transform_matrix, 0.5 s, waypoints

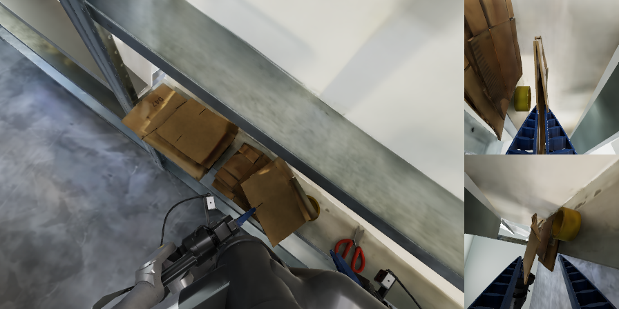R 215 -68 100, 44 89 -9, 23 -21 -95, 53. L 165 223 96, 95 -32 -1, 1 -1 100, 8. Camera 8 333 735, 38 8 -92, 59 -79 18
right matrix: 0.868 0.233 0.438 0.215 -0.396 -0.207 0.895 -0.068 0.299 -0.950 -0.087 0.100; gripper: 0.053
left matrix: 0.318 0.011 0.948 0.165 0.948 -0.010 -0.318 0.223 0.006 1.000 -0.014 0.096; gripper: 0.008

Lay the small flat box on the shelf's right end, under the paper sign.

right matrix: 0.942 0.003 0.337 0.187 -0.337 0.001 0.942 -0.022 0.003 -1.000 0.002 0.103; gripper: 0.040
left matrix: 0.406 0.001 0.914 0.175 0.914 -0.002 -0.406 0.154 0.001 1.000 -0.001 0.102; gripper: 0.000
